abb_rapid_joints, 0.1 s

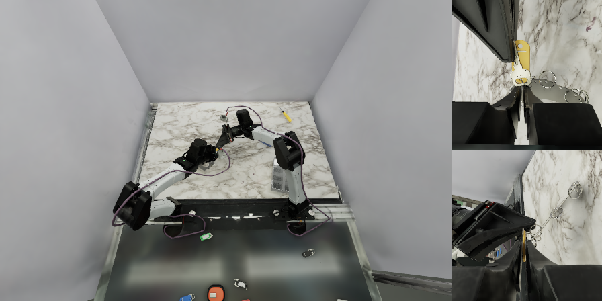R joints 31 126 90 1 -70 30, 334 85 140, -23 95 -20, 46 -7 -89, 3. L joints -35 69 37 -3 3 46, 303 128 118, 65 -48 -59, -76 -32 -57, 2. Camera -169 50 952, 50 -1 -87, -1 -100 0
T_ROB_R: MoveAbsJ [30.7,125.6,89.5,0.6,-70.1,30.0], vmax, fine, tool0;
T_ROB_R: g_MoveTo 3.4;
T_ROB_L: MoveAbsJ [-34.7,69.0,36.7,-3.3,2.8,46.3], vmax, fine, tool0;
T_ROB_L: g_MoveTo 2.1;

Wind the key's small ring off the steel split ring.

T_ROB_R: MoveAbsJ [29.9,128.6,91.3,-3.0,-72.4,35.0], vmax, fine, tool0;
T_ROB_R: g_MoveTo 0.0;
T_ROB_L: MoveAbsJ [-38.0,68.2,36.1,-3.7,-0.7,50.6], vmax, fine, tool0;
T_ROB_L: g_MoveTo 0.0;
